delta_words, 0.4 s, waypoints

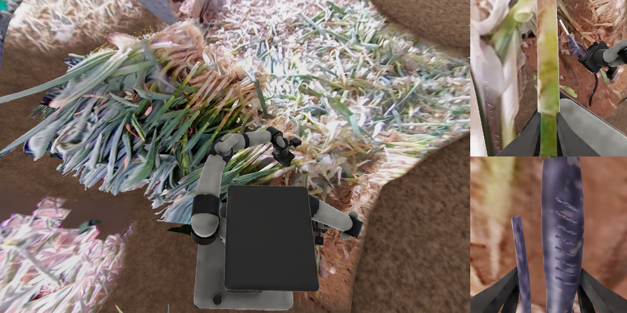R 466 1524 319, -1 100 0, -99 -1 10, 47. L 263 1142 554, 41 90 -15, 54 -37 -76, 12. Camera 1558, 0 89 46, 100 0 0

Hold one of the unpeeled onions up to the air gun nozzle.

R right 0 close 45 L left 146 up 27 away 22 tipaway 5 ccw 13 tipleft 10 close 4
